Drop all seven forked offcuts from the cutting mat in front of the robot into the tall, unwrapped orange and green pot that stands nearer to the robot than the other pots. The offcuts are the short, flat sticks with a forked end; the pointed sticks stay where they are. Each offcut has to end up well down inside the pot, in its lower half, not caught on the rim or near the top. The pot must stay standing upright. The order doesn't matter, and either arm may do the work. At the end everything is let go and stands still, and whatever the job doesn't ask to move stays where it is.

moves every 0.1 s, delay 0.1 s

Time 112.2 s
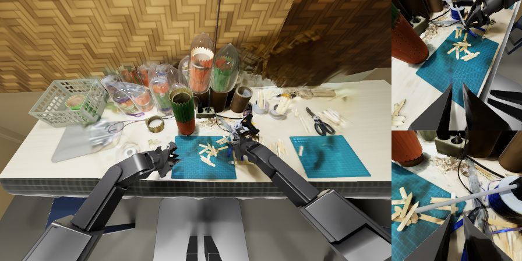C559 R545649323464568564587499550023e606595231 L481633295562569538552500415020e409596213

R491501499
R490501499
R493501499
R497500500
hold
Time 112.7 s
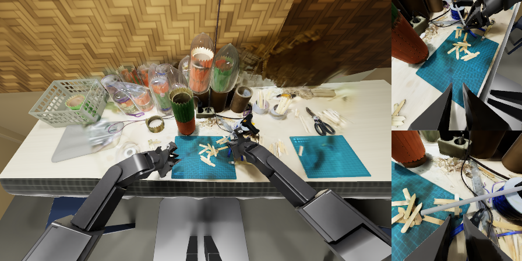C559 R543649322463567564586500550023e604596231 L481633295562569538552500415020e409596213

hold
R498502502
R497504504501501500500
R496505504
R496507502
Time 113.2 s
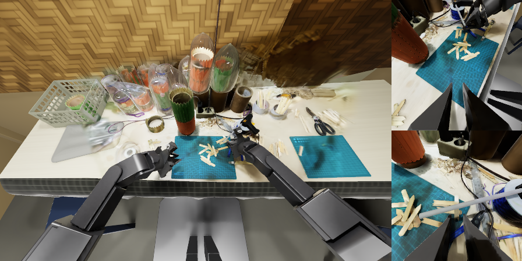C559 R542650323463567565586499550023e604596231 L481633295562569538552500415020e409596213

R499507502
R500505502
R500503500
R500500500
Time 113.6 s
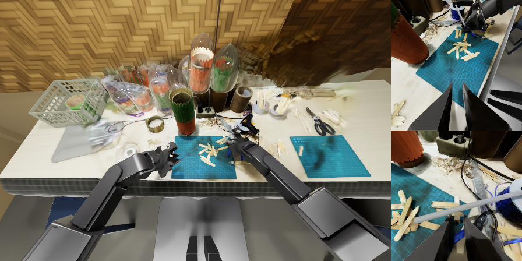C559 R541651324463566565587499550023e602597232 L481633295562569538552500415020e409596213

hold
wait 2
R500500500500500500477
R500500500500500500477
R500500500500500500491
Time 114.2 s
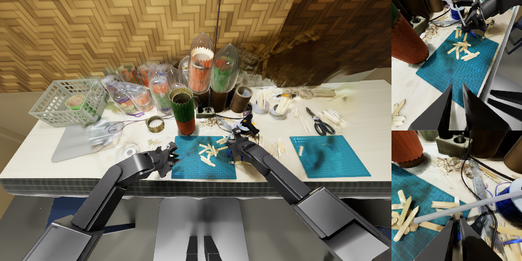C559 R541651324463567565587499550009e602597232 L481633295562569538552500415020e409596213

R500500500500500500494
R500500500500500500494
R499500500500500500494
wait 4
R501497497
R503494493
R508491485
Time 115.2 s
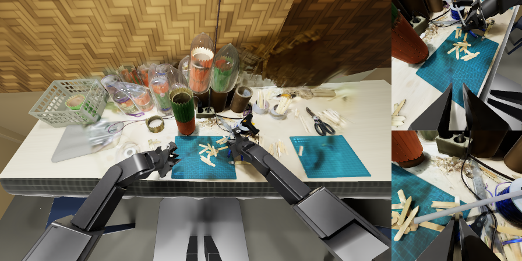C559 R541651324464567565587499550008e603597232 L481633295562569538552500415020e409596213

R511489477
R519487470
R522483469
R516484476
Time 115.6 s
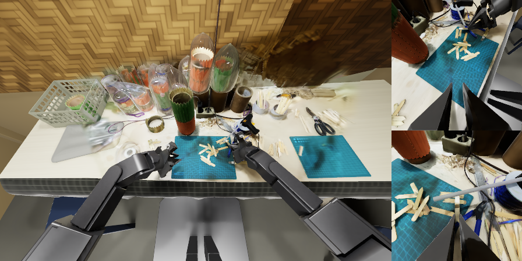C559 R544648315463567564586500550008e607595225 L481633295562569538552500415020e409596213

R508470478502498501494
R506454479502497501494
R496440488503496501494
R485436500503496501494
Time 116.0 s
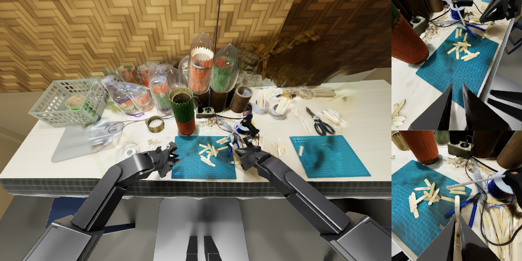C559 R546637306462568562585500552008e613590218 L481633295562569538552500415020e409596213

R474435511504495503494
R471434517506495503494
R470439520505496503494
R463442518504495504494
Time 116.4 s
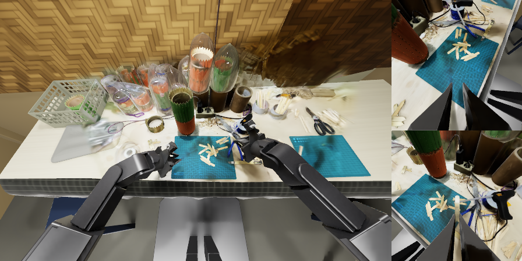C559 R538618312460568561583498556008e612593228 L479635297562569538553500415020e408599214

R462444522504494504494
R465446524504495504494e471513548
R467450529503496503494e469509552
R465454531503495503494
